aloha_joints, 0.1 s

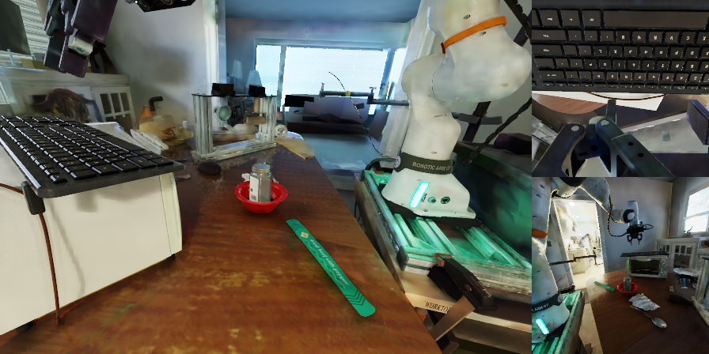R joints 24 19 9 -97 12 137 -43, 610 419 325, 20 35 -91, -91 40 -4, 67. Camera 296 646 322, 19 -89 -40, -97 -24 6
[0.426, 0.337, 0.149, -1.694, 0.202, 2.385, -0.745, 0.76]

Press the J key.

[0.427, 0.401, 0.158, -1.608, 0.220, 2.342, -0.748, 0.75]
